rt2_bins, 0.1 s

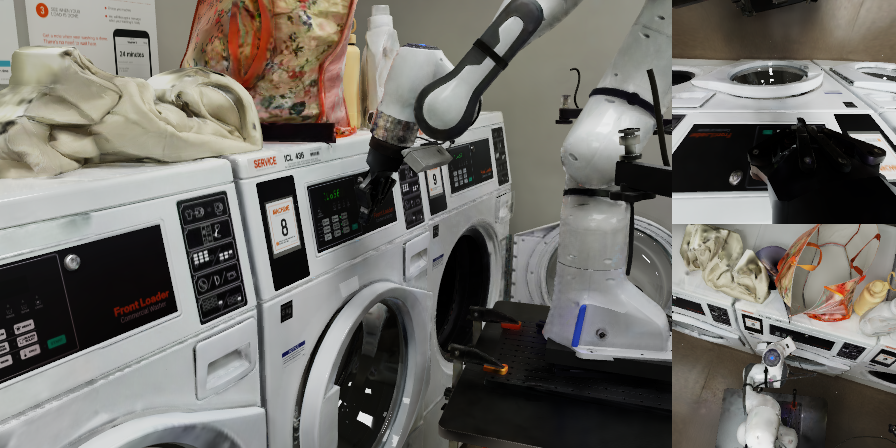R 417 -19 -127, 32 -7 -95, 18 98 -2, 0. Camera 25 1133 146, 36 -91 -23, -93 -37 0

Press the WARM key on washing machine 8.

0 130 128 126 128 126 128 254
